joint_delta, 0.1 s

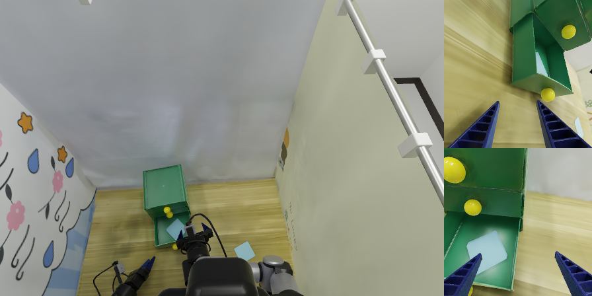R joints -40 -9 73 -107 19 86 -20, 350 101 130, 77 25 -58, 31 -95 1, 97. L joints 27 65 -37 -101 50 -32 44, 230 297 51, 82 -36 -44, 12 -65 75, 51. Camera 67 -22 1368, 49 -2 -87, -3 -100 0

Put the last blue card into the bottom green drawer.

R524515491490508579533501 L500500500500500500500501
